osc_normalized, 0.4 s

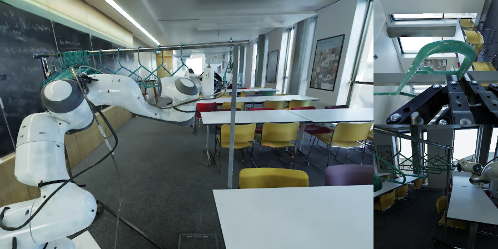R 778 -62 658, 94 -33 -1, -2 0 -100, 9. Camera -21 -535 731, 70 65 -29, 67 -74 -3

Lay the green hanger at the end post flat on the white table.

[0.145, 0.079, 0.038, -0.066, 0.152, 0.061, 1.00]
